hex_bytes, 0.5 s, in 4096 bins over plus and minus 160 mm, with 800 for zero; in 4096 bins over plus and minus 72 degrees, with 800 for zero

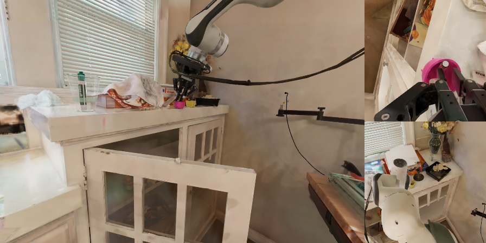R -13 26 729, -33 94 6, -87 -33 36, 18. Camera 73, 1 18 98, 100 -5 0

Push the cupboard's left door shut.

81B829746800800800CD0
